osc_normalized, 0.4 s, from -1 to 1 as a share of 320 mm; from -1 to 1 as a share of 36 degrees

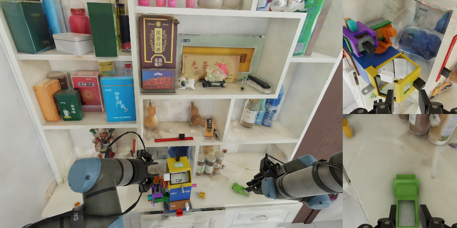R 490 -362 50, 32 51 -80, 85 -53 0, 33. L 396 110 299, 61 -51 -61, 73 8 67, 36. Camera -95 108 817, 86 -9 -50, -8 -100 3

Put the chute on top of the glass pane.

[0.009, 0.015, -0.027, 0.007, -0.002, 0.000, -0.14, 0.000, 0.000, 0.000, 0.000, 0.000, 0.000, 0.17]
